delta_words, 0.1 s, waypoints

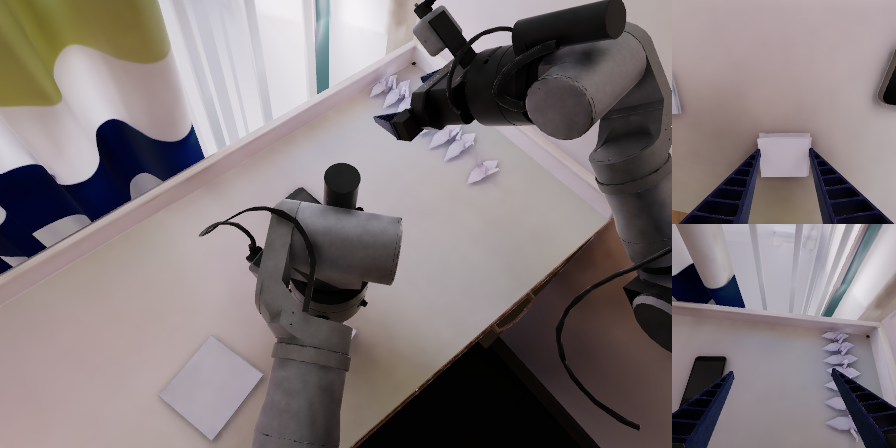R 97 525 510, -57 60 56, 69 -2 72, 103. L -13 692 221, -7 100 4, 57 0 82, 50. Camera 713, 0 87 50, 100 0 0

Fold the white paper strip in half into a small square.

L left 1 down 3 away 2 tipnear 2 tipright 3 close 7
